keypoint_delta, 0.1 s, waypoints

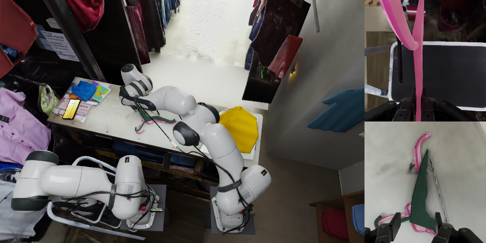R -282 1078 728, 1 100 0, 74 -1 67, 56. L -672 1371 213, -21 98 4, 28 2 96, 9. Camera 1184, -1 87 50, 100 1 0

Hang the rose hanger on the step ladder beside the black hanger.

R500500500496501497503501503 L496512509492498499496499517
